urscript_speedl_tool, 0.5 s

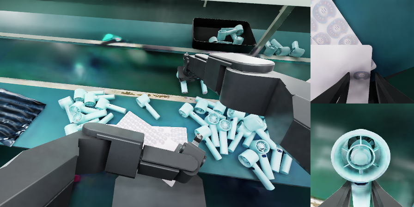R 158 604 500, -8 98 20, 99 7 7, 31. L 115 620 78, 0 100 0, 82 0 -58, 43. Base. Camera 636, 0 87 50, 100 0 0

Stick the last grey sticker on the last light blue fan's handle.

speedl(in_tool([0.000, 0.006, 0.000, -0.01, 0.00, 0.00]), a=5) # right
rq_move(255) # right
speedl(in_tool([0.000, 0.000, 0.000, 0.00, 0.00, 0.00]), a=5) # left
rq_move(147) # left
set_base([0.000, 0.000, 0.002])
